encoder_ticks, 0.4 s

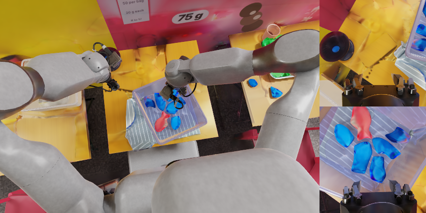R joints -138 -63 80 105 14 -26 -53, 420 -98 183, 10 -7 -99, 70 71 2, 63. L joints -70 -73 135 -105 -111 25 6, 487 200 247, 20 0 -98, -83 -54 -17, 68. Camera 127 26 1129, 23 -3 -97, -15 -99 0
480,1330,2963,3241,2203,1749,1451,63,1246,1220,3583,859,786,2329,2117,68

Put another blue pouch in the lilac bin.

582,1417,2934,3302,2233,1767,1397,64,1246,1220,3583,859,786,2329,2117,69
